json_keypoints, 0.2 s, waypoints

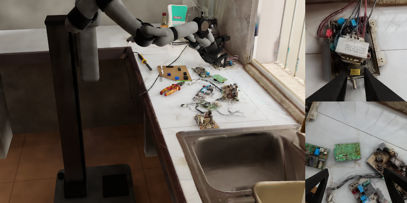R 661 -125 120, 45 21 -87, 43 -90 0, 88. L 721 109 28, 67 -2 -74, -4 -100 0, 26. Base. Camera 80 -1849 814, 13 88 -45, 99 -15 0
{"right": {"points": [606.4, -150.2, 223.6, 637.6, -75.8, 119.6, 683.9, -173.8, 119.8]}, "left": {"points": [641.2, 112.0, 116.9, 720.5, 85.9, 27.7, 722.3, 132.2, 27.7]}, "base": [0.0, 0.0, 0.000]}

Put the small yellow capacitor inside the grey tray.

{"right": {"points": [606.4, -150.2, 223.7, 637.4, -75.4, 119.6, 684.1, -174.1, 119.8]}, "left": {"points": [641.3, 112.6, 116.8, 720.5, 83.7, 27.5, 722.4, 135.6, 27.5]}}
